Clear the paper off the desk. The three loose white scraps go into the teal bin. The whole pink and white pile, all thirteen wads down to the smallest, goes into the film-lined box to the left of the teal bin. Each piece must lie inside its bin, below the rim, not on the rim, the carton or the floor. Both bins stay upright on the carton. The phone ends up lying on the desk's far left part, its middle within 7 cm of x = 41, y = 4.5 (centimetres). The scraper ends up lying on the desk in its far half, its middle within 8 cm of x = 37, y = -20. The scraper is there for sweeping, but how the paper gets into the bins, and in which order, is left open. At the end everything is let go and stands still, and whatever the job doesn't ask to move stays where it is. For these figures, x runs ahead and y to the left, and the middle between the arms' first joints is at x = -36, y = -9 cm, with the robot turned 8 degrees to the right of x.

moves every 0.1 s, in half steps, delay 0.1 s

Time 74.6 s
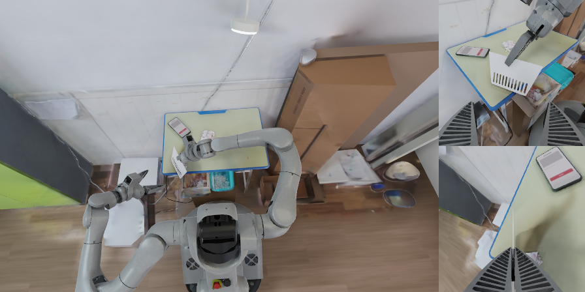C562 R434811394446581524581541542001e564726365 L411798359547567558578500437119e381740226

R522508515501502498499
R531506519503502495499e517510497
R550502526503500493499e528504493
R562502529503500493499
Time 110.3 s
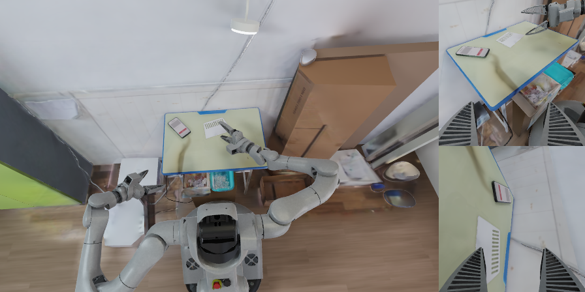C562 R496807440437532570492407535098e611744330 L411798359547567558578500437119e381740226

hold
hold
hold
hold
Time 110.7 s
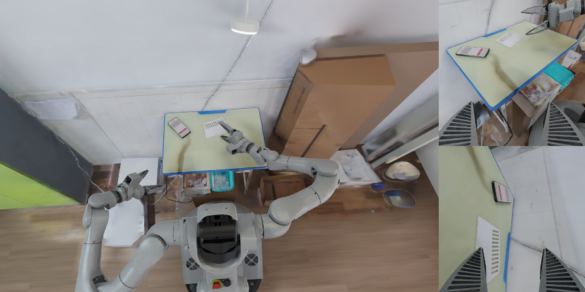C562 R496807440437532570492407535098e611744330 L411798359547567558578500437119e381740226

done
